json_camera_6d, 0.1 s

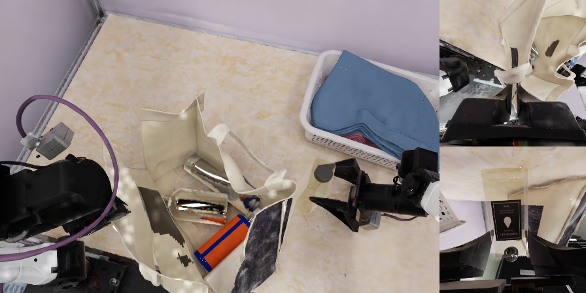R 218 83 728, -79 0 61, -35 82 -45, 74. L -162 100 550, 25 -3 97, 82 -53 -23, 8. Camera 801, 2 -45 -89
{"right": {"position": [0.218, 0.083, 0.728], "rotation": [0.505, 0.567, 0.650, -0.351, 0.823, -0.446], "gripper": 0.074}, "left": {"position": [-0.162, 0.100, 0.550], "rotation": [-0.522, -0.847, 0.105, 0.816, -0.531, -0.228], "gripper": 0.008}}

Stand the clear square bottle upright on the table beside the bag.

{"right": {"position": [0.210, 0.094, 0.724], "rotation": [0.469, 0.597, 0.651, -0.329, 0.802, -0.499], "gripper": 0.033}, "left": {"position": [-0.158, 0.103, 0.549], "rotation": [-0.514, -0.849, 0.124, 0.816, -0.528, -0.236], "gripper": 0.000}}
